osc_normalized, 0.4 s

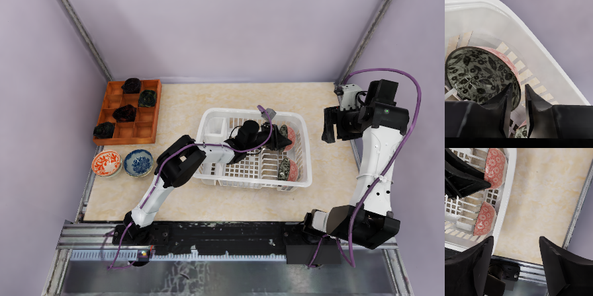R 265 -354 277, 55 15 -82, 19 -98 -5, 66. L 340 -249 114, 36 -93 -11, -69 -34 64, 17. Camera -154 -17 947, 48 3 -87, 0 -100 -3

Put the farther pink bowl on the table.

[0.000, 0.000, 0.000, 0.000, 0.000, 0.000, -0.55, 0.003, -0.002, 0.002, 0.002, -0.007, 0.000, 1.00]
